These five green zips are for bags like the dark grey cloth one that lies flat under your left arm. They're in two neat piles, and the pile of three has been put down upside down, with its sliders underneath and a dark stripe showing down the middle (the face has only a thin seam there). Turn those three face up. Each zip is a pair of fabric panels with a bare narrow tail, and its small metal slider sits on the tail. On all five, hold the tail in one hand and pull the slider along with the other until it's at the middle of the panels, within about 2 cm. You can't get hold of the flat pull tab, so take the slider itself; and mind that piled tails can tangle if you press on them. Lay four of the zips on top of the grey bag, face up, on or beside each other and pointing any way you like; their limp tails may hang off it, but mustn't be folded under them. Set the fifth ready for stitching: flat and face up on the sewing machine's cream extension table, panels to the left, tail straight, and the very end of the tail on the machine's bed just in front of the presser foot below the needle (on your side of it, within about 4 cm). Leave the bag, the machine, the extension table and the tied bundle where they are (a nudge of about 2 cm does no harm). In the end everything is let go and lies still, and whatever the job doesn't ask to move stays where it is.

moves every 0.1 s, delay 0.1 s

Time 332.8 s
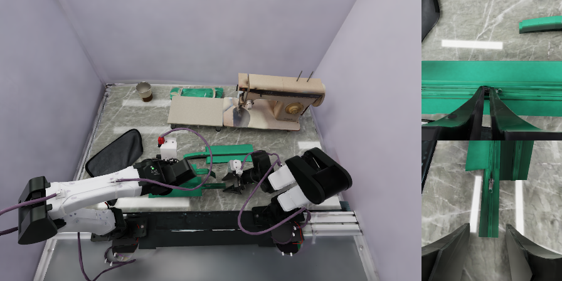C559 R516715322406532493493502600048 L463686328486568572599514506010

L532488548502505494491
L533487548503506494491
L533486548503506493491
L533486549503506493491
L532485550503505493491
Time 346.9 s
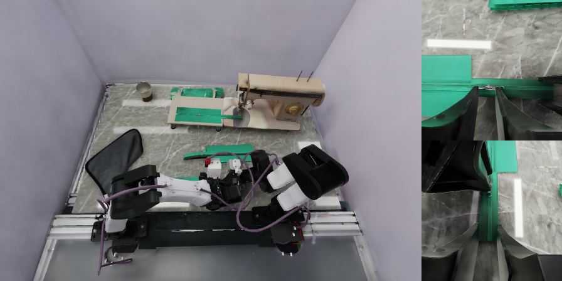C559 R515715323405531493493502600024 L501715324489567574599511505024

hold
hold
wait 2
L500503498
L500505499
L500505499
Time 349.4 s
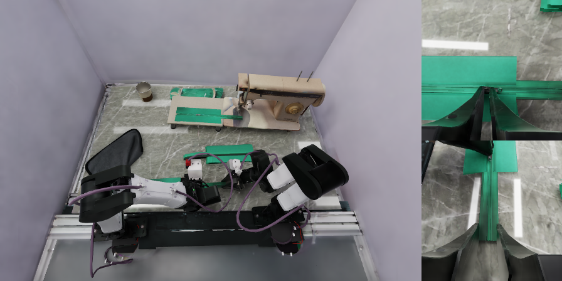C559 R515715323405531493493501600024 L484716323492566575600505505010

L468494497498501505491
L469493498499501504491
L470493498498501505491
L474493498499501505491
L480493499499501505491
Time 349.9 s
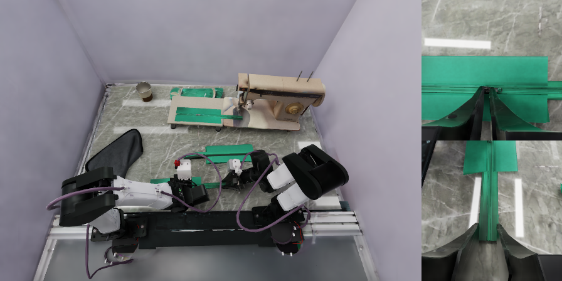C559 R515715323405531493493502600024 L475716322492567574600506505010

L482493499499501504491
L482493499499501504491
L481493499499501504491
L481493499499501504491
L483493499499501504491
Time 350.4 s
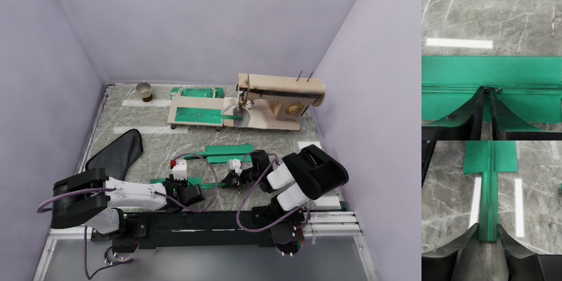C559 R515715323405531493493503600024 L471716322492567574600506505010

L486493499499501503491
L489493499500501503491
L491493499500501503491
L492494500500500503491
L493494500
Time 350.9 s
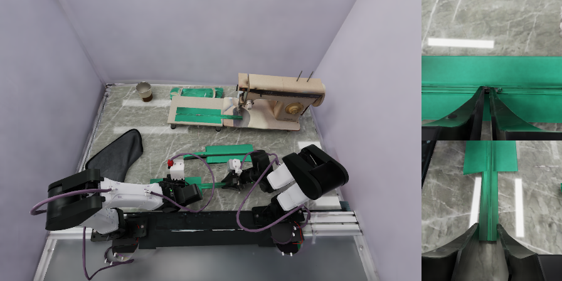C559 R515715323405531493493503600024 L469715322492567574600507505010

L493493500
L493494500
L494495500
L496497500
L498498500
hold
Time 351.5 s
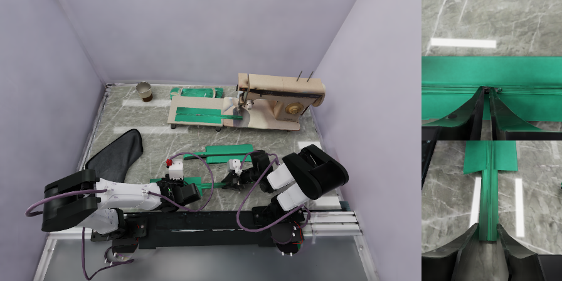C559 R516715323405531493493503600024 L467714322490567573599509505010

hold
L502498501
L503499501
L503499501
L503499501
L503499501
L503499501
L503499501
L503499501
L503499501
L503499501
L503499501
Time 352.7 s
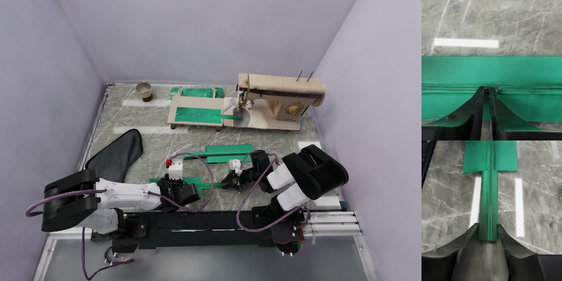C559 R516715323405531493493503600024 L466714321489567573599511505010

L503499502
L503499501
R499499501501500500537 L503499501
R499499501501500500537 L503499501
R499499500501500500534 L503500501
R499498499 L503500501
R499498498 L502500501
R499498498
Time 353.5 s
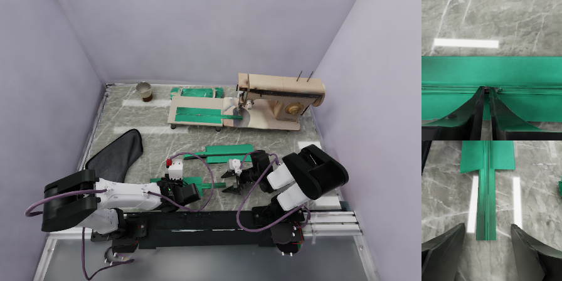C559 R516715323406532494495501600060 L467714322489567573599511505010

R499498498
R499498499 L501497500
L500494500
L495485501
L491476501
R498493501499499497500 L479465506500498499491
R497487504499499493500 L470457512500496499491
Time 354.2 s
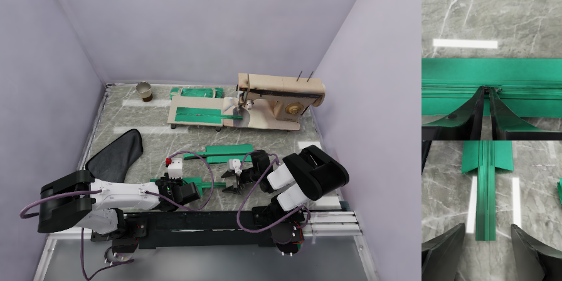C559 R516715323405532494494501600060 L466710322490567574599509505010

R492473512500499484500 L455455519499493500491
R491467517499501474500 L446455522498492501491
R490478520495503463500 L441458523496491502491
R494496520492505454500 L441460523495492501491
R497518523490507446500 L442468523495490501491
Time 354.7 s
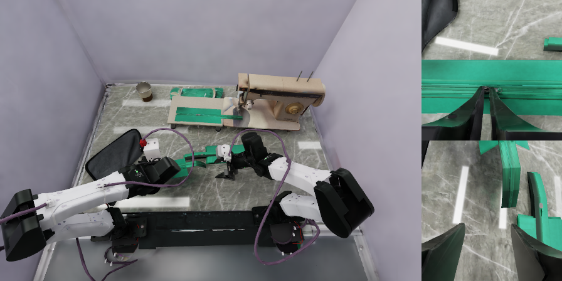C559 R506696333410544496490490599060 L448691333480564574597504522010

R499528527493507442500 L442474524494487501491
R498528532496506444500 L441484525495482500491
R498526535500505447500 L440489528495478499491
R499526536501504452500 L443497528496474498491
R499526535501503456500 L447500530498472497491
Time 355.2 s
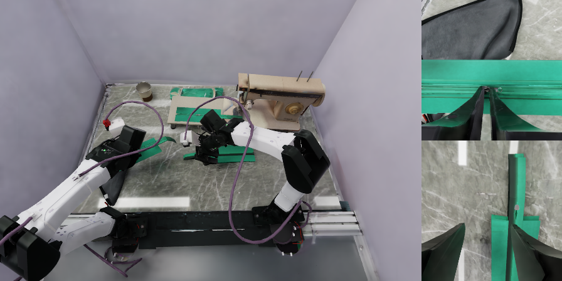C559 R495700347447585496492500600060 L421682344456566561585508552010

R504523526500502464500 L460506527500471497491
R508518518500502470500 L468511523503468497491
R515511505499501478500 L477518517505465498491
R515505499499501485500 L480524509505462498491
R514504496499501490500 L481524503505461499491
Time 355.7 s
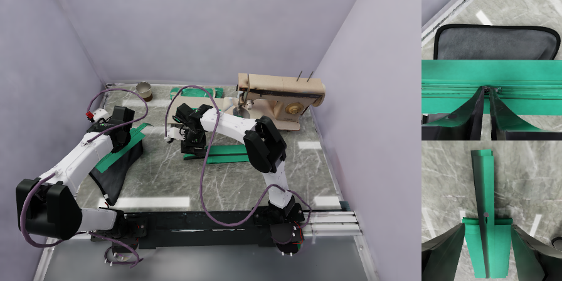C559 R490705358476597498493501600060 L406687353438569537559511580010

R512505496499501492500 L483523501505462500491
R509504498499500493500 L486515498505469501491
R508504498499500494500 L488510496504476501491
R506504498499500495500 L491503494503484501491
R503504499500500497500 L493499494502490501491
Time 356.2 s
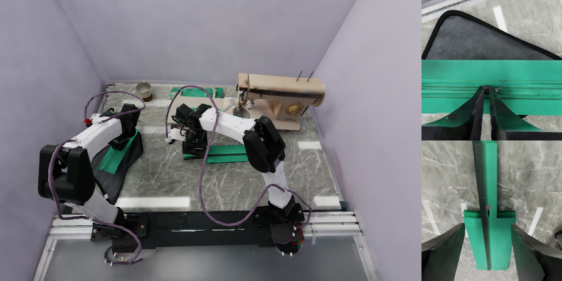C559 R493706357482598497494502600060 L402695356429568515527508596010

R501503499 L495499494501494502491
L495499494500496502491
L496500495500497502491
L496500495
L497500495
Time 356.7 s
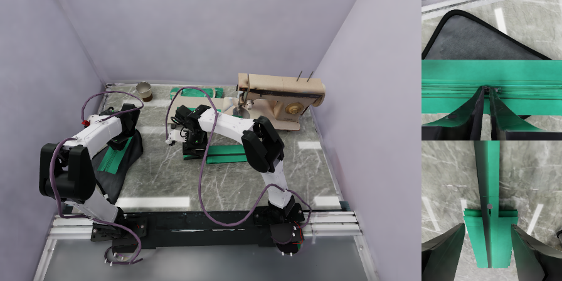C559 R494706357484599497493502600060 L401695356427568513522505597010

L497500496
L498501497
L499501498
L500501498
L500501498
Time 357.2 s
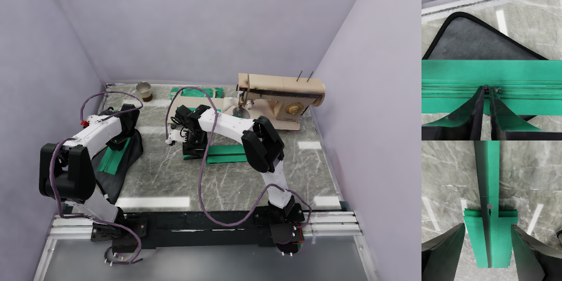C559 R494706357484599497493502600060 L400695355426567511520506598010

hold
hold
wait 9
R500504500 L500505498
R499507500 L499510495
R499513500 L498520490
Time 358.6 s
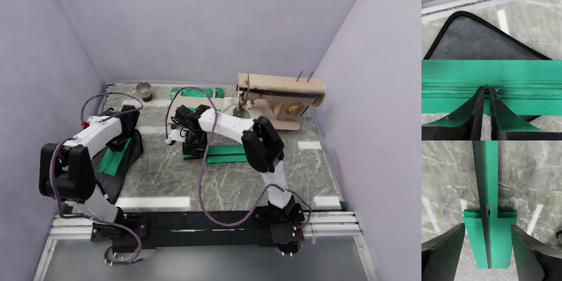C559 R493706357484599498493501600060 L400696353426567510520507598010

R499519500 L498526488
R500523499 L497526489503500499491
R502526498498499498500 L498523492505500499491
R503523496498499498495 L498515497506500499491
R504520496498499499495 L499511498506501499491
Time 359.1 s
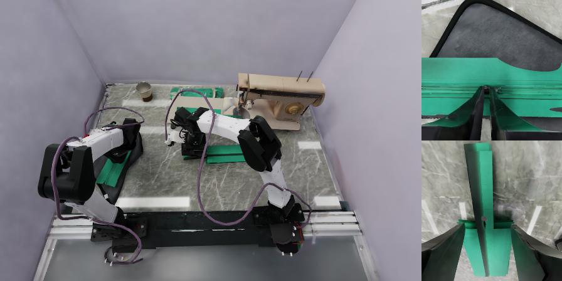C559 R492711358483599498493500600060 L399707345426567507519512597010

R504516496498499499495 L500505501506501499491
R504515496 L500503502505501499491
R504515496 L500500504504501499491
R505516496 L500499504503500499491
R506515495 L501498504503500499515
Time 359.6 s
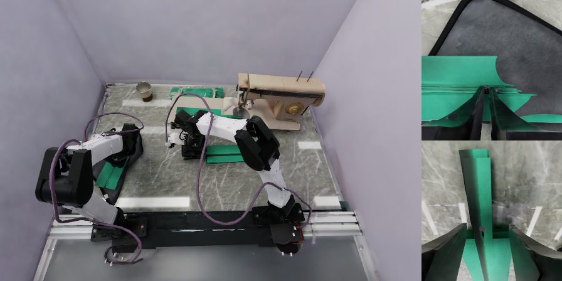C559 R492715359483599499493500600055 L398710343426567509520509598010

R505514495 L501498504503500499515
R505511495 L501498504503501499514
R505509495 L501498504
R505508495 L501493504
R506508494 L502488503
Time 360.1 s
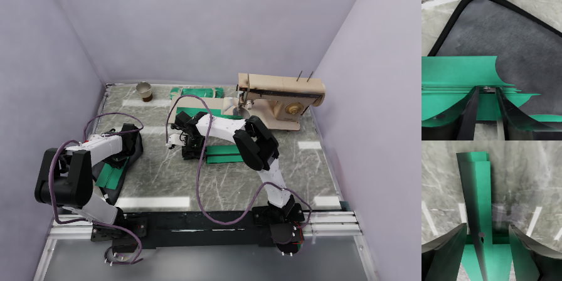C559 R491717359483598499493500600055 L398710343426567510520507598024

R506508494 L501483502
R505507495 L501480502
R503504497 L502478503
R501501498 L502479504
L502482503
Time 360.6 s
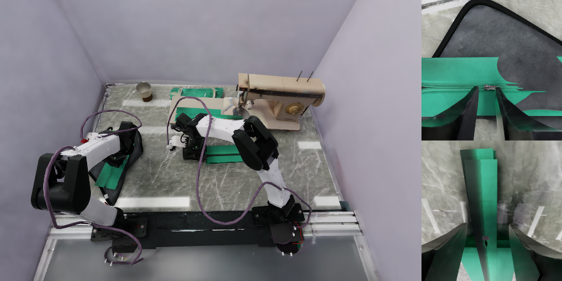C559 R493719357484599497493502600055 L398705344426567511520505598024

L502486502
R500499501501499500460 L502486503
R500499501501500500460 L502485504
R500499501501500500460 L502484505
R500498501501500500476 L502485504
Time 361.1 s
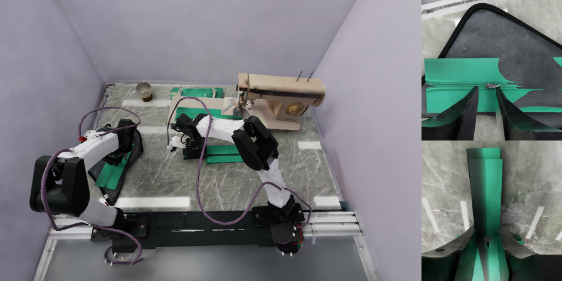C559 R493719357484599496492503600025 L398702343426567511520507598024

R500498501501500500477 L502488504
R500498501501500500476 L502491503
L502492504
L502493504
L502493505
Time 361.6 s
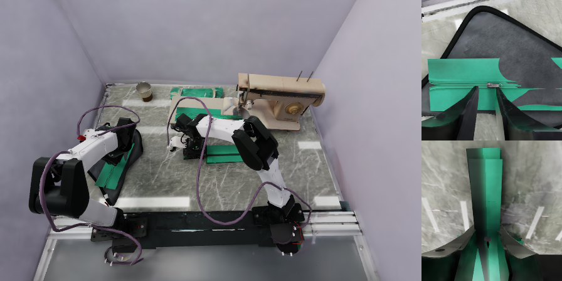C559 R493719357484599496492503600025 L398700343426567510520507598024

L502494505
L502496503
hold
hold
hold
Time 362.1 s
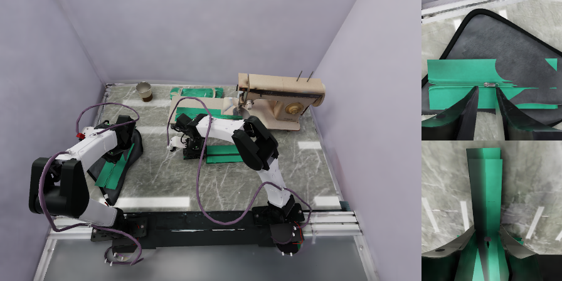C559 R493719357484599496492503600025 L398698344426567511520506598024

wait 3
R500498501
R500497500
R500495501500503501490
R501493502500507501490
R502493505500515500490
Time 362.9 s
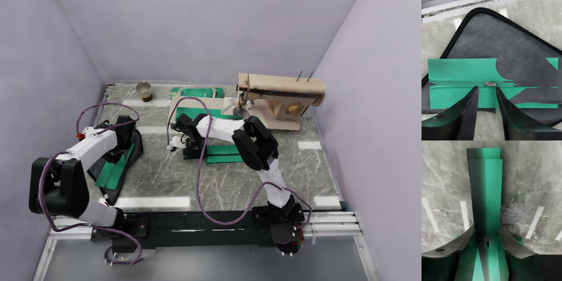C559 R493719357484599496493502600025 L398698344427567511520506598024

R502493506500523501490
R503494509500531501490
R504494513501536501490
R505494515501539501490
R505494515501540501490
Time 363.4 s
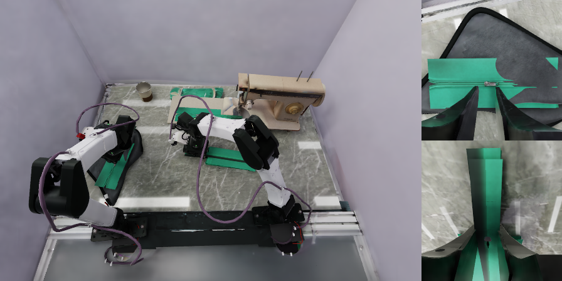C559 R495719358485599500518503598025 L398698344427567511520506598024

R505494516501541501490
R505494517501541502490
R506494518501541502490
R506494519502541502490
R507494518502541501490
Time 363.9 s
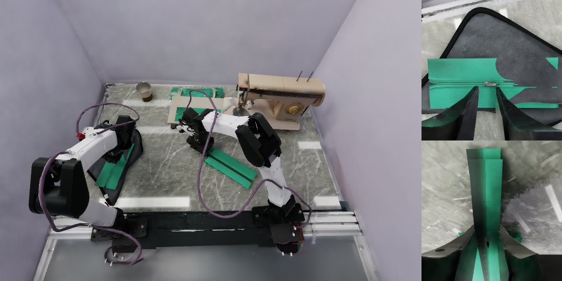C559 R499719363488599506558502581025 L398698344427567511520506598024

R507494517502541501490
R508494514502541501490
R510494512502541501490
R512494510502541501490
R515494507502541501490
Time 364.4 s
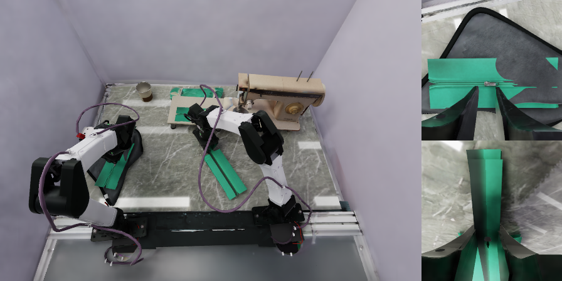C559 R503719367493599512588501548025 L398698344427567511520506598024

R517494503502541501490
R518493502502541500490
R519493499502541500490
R520494498502541500490
R523495494502541500490
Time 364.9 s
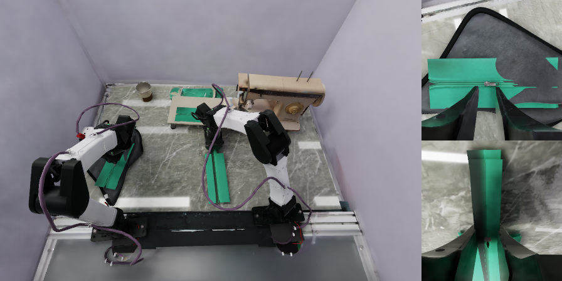C559 R509719366500599514600500505025 L398698344427567511520506598024

R523495493502542500490
R523495490503542500490
R523495488503542500490
R524495484503541500490
R525496483503541500490
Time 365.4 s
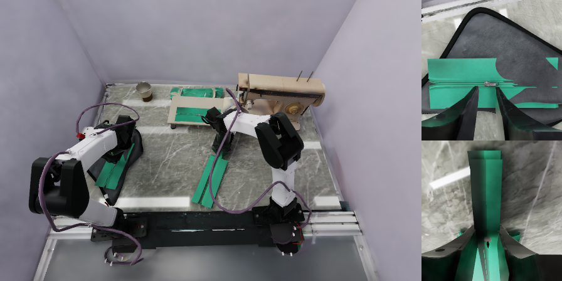C559 R519718360507599512592498461025 L398698344427567511520506598024

R524496481503541500490
R524497480502540499490
R520498479502538499490
R517498477501536499490
R516499474501533498490
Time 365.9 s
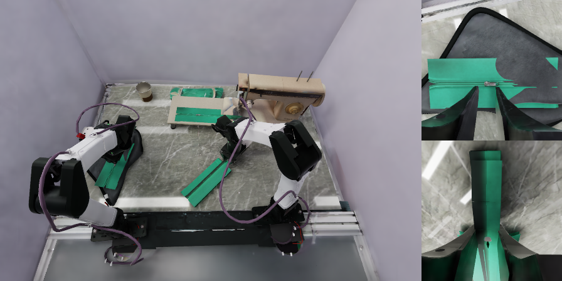C559 R527717350511599510568500426025 L398698344427567511520506598024

R514500472500531498490
R512501474500528498490
R509501476499524497490
R505502481498518497490
R502503486498513497490
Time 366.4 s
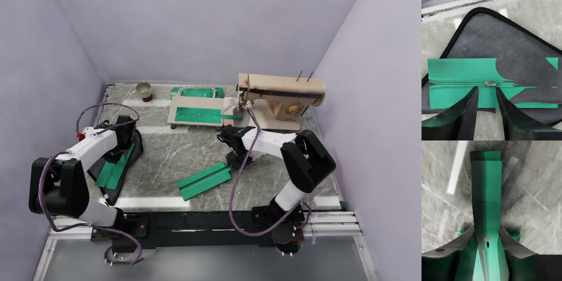C559 R530717342513599509542502409025 L398698344427567511520506598024

R501504489498509497490
R500505491497506497490
R499504493498505497490
R499505494498504497490
R499505494497503497490
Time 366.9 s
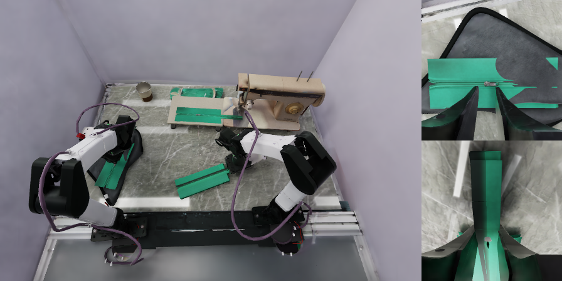C559 R529718339514599508535503406025 L398698344427567511520506598024

R501505494497503497490
R502505495497503497490
R503505495497502496490
R503505495496502496490
R504505495496502496490
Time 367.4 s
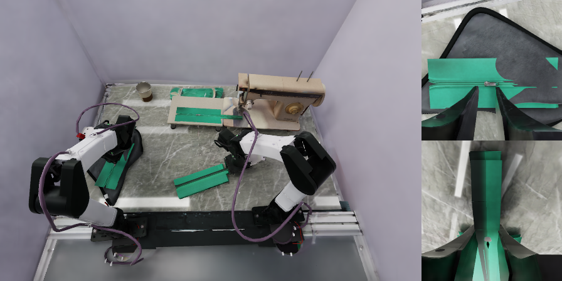C559 R528718339514599508534503406025 L398698344427567511520506598024

R504505495497502496490
R503504496497501497490
R502502497498501498490
R502501498
R502500499
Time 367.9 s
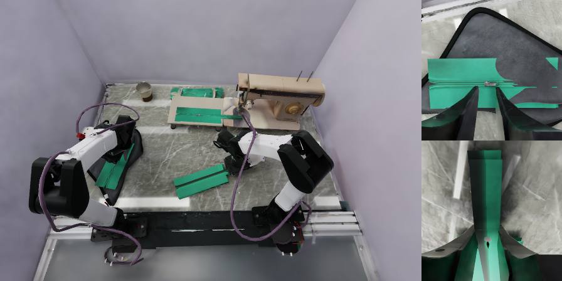C559 R529719338515599506533501406025 L398698344427567511520506598024

hold
hold
hold
hold
hold
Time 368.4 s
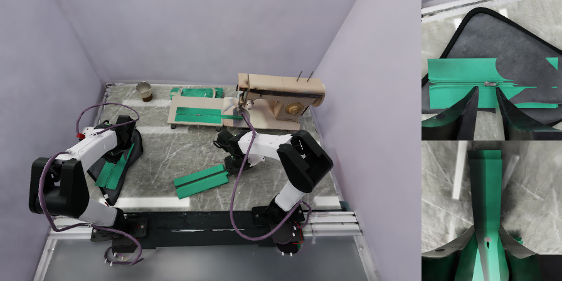C559 R529719338516599505533500405025 L398698344427567511520506598024

hold
R501501500
R501501500500500499526
R501501500500500499526
R501501500500500499525
R498501503
R497501505
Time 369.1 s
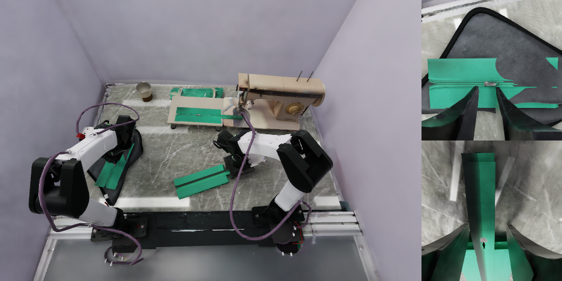C559 R530719337518598503533498405049 L398698344427567511520506598024

R497501504
R497501504
R498496504
R498491503
R499478504502500501506
R498466503501500502505
R499461502501491501506
R501460501502482501500
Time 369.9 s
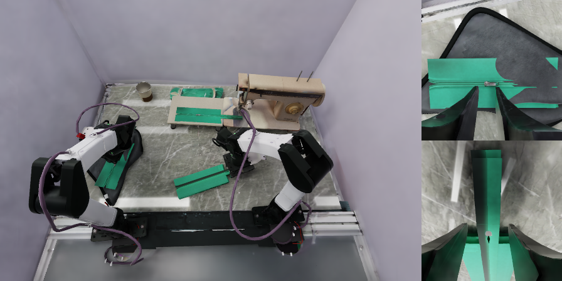C559 R529715339518598505533499406054 L398698344427567511520506598024

R503469500502465499505
R505477500503452497500
R504482501503442496500
R502483504505436497500
R499483506507433498500
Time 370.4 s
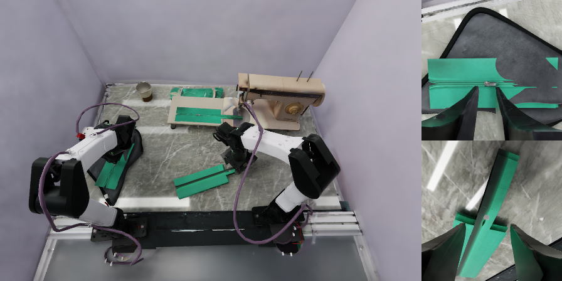C559 R530708339517598513568497427059 L398698344427567511520506598024

R497484509509431500500
R497488507512431501506
R498492504514432503506
R497495502516432505506
R492493503517432508500
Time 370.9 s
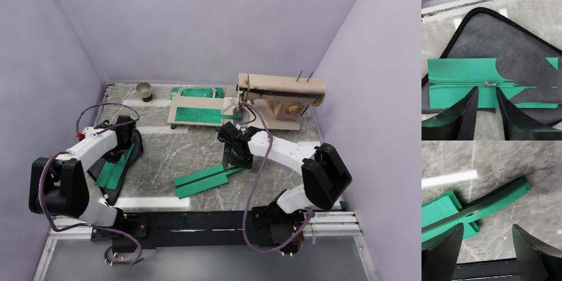C559 R532705340503596529600499493064 L398698344427567511520506598024

R489493505518432510500
R486492506518432511500
R486493507517436514500
R485493506516440516500
R485494505513446519500
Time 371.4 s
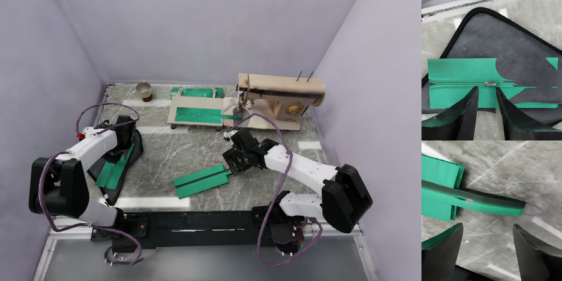C559 R534706339474591533580501560065 L398698344427567511520506598024

R484494503511450521500
R484493502510452522505
R483493499509453523505
R483494497508453524500
R484496494507453524500
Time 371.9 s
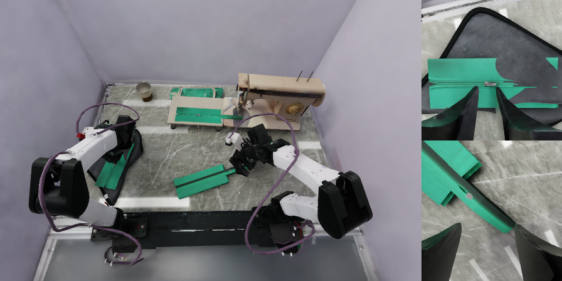C559 R534707341447583519543507590070 L398698344427567511520506598024

R485493493507454524500
R485487496508455526500
R484483498509456527500
R486483497508458528500
R486484494507465525500
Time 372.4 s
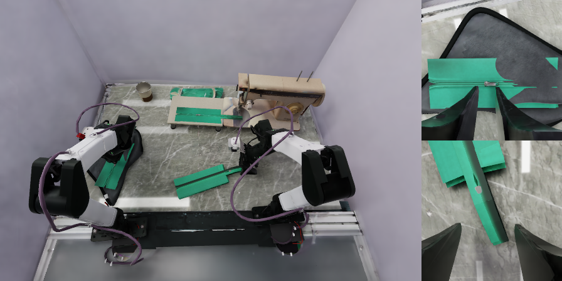C559 R535710341432573489496511599070 L398698344427567511520506598024

R487483492506472523500
R487482492505482519500
R487481494504490516500
R488482497503496514500
R488483499502499513500
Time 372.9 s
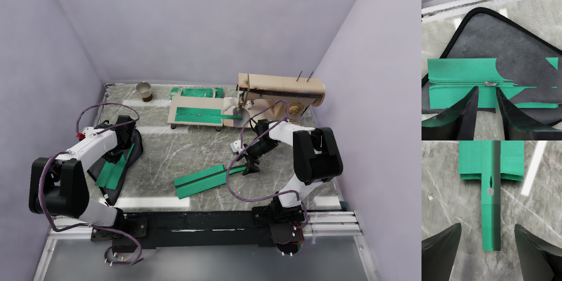C559 R534710339430565471467506594070 L398698344427567511520506598024

R489484501501500512500
R489484501501501511500
R489486502500501510500
R490488502500502508500
R492490502500502506500
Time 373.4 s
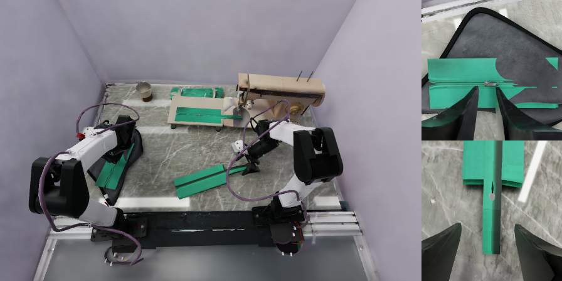C559 R533708339426561470465503594070 L398698344427567511520506598024

R495493501500501504500
R498496501
R499497501
hold
hold
